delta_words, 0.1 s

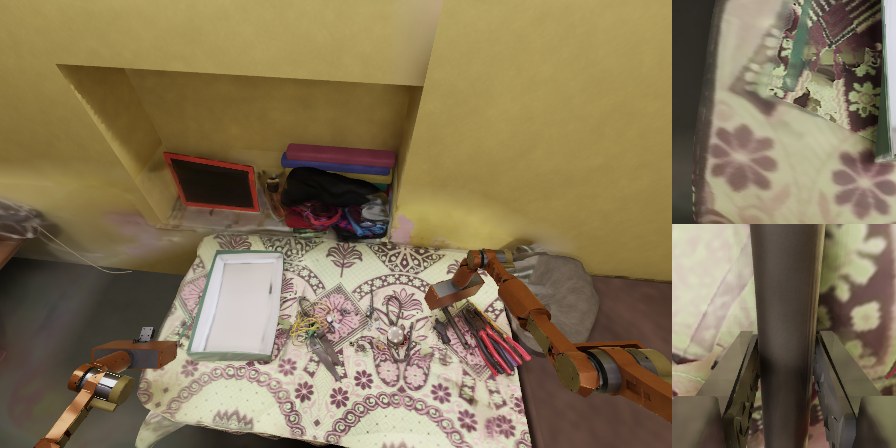R 349 970 434, 0 100 0, 94 0 33, 17. L -482 892 289, -3 86 51, 100 4 0, 84. Base. Camera 995, 0 78 62, 100 0 0

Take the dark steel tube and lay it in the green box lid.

R right 4 up 32 away 2 tipright 1 close 17 L right 10 up 40 near 1 cw 1 close 6 B500500500
